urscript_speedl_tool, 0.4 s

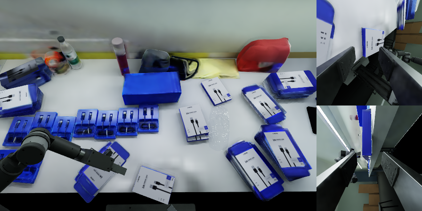R 52 792 -47, -66 1 75, 1 100 -1, 42. L -149 708 89, 70 68 -23, 65 -73 -21, 40. Camera 800, 0 89 47, 100 0 0

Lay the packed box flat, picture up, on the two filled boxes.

speedl(in_tool([0.001, 0.000, 0.000, 0.00, 0.00, 0.00]), a=5) # right
rq_move(130) # right
speedl(in_tool([0.000, -0.001, 0.000, 0.00, 0.00, 0.00]), a=5) # left
rq_move(139) # left
